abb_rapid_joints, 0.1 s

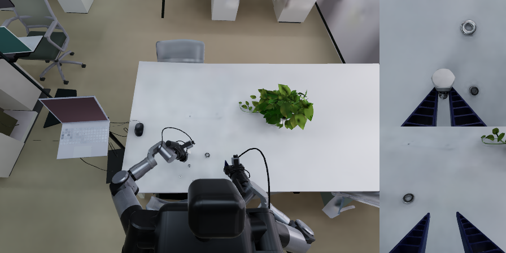R joints 7 -51 29 -133 9 48 -37, 365 -225 121, 81 13 -57, 16 -99 0, 46. L joints -49 41 -51 -87 62 55 105, 433 52 63, 24 -46 -86, -89 -45 0, 19. Camera 48 51 1256, 45 -2 -89, -2 -100 1
T_ROB_R: MoveAbsJ [6.9,-51.2,29.4,-132.8,8.7,48.2,-36.5], vmax, fine, tool0;
T_ROB_R: g_MoveTo 46.3;
T_ROB_L: MoveAbsJ [-48.8,41.0,-51.3,-86.9,61.9,54.8,105.5], vmax, fine, tool0;
T_ROB_L: g_MoveTo 18.8;

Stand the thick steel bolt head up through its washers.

T_ROB_R: g_MoveTo 46.6;
T_ROB_L: MoveAbsJ [-39.7,33.6,-47.9,-81.7,56.4,31.4,106.3], vmax, fine, tool0;
T_ROB_L: g_MoveTo 0.0;
